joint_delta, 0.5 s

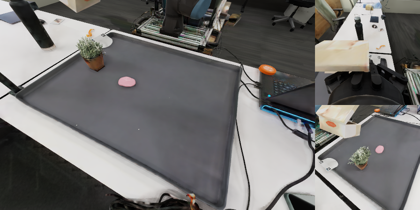R joints -200 -95 121 -137 -129 58, 442 -182 290, 5 -69 -72, -100 -8 0, 10. Camera 921 311 408, -55 -24 -80, -43 90 3

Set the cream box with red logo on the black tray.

R524485505514481517490
